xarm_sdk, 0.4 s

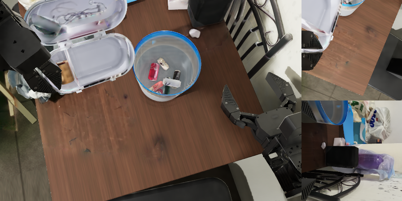R 376 -243 141, 96 11 -27, 11 -99 0, 108. L 392 192 250, -17 -14 -98, -51 86 -4, 6. Camera 159 29 777, 29 -5 -95, -18 -98 0
right.set_servo_cartesian([375.6, -243.0, 141.3, -179.8, -74.4, 6.3])
right.set_gripper_position(850)
left.set_servo_cartesian([392.2, 191.6, 249.8, -177.9, -12.3, -149.6])
left.set_gripper_position(49)

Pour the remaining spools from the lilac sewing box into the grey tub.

left.set_servo_cartesian([432.6, 143.8, 266.8, -175.3, -1.5, -157.5])
left.set_gripper_position(0)
